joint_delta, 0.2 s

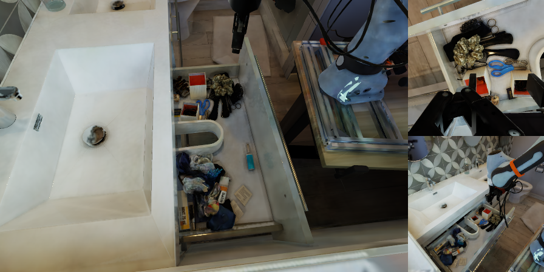R joints -5 -17 12 -151 -6 132 20, 398 21 72, -4 -14 -99, 15 98 -14, 60. Camera 473 512 435, 2 -45 -89, -100 -5 0

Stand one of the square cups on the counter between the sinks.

R485660503540455670534486
